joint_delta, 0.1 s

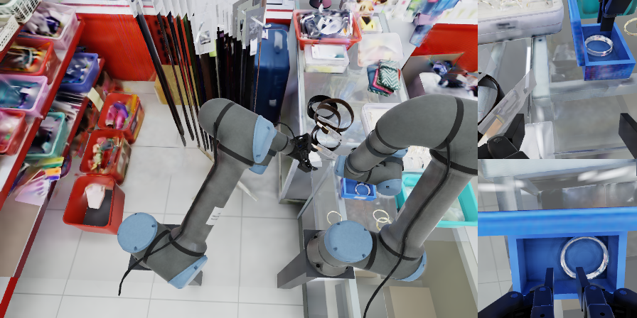R joints -103 -118 -142 -9 90 -10, 332 -520 94, 2 -1 -100, -8 -100 0, 22. L joints -121 -150 -100 14 44 50, 423 -325 107, -4 -81 -58, -99 9 -6, 87. Camera -192 6 1241, 47 1 -88, 4 -100 0

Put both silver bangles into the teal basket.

R498495500502500498501 L502503498501499501501
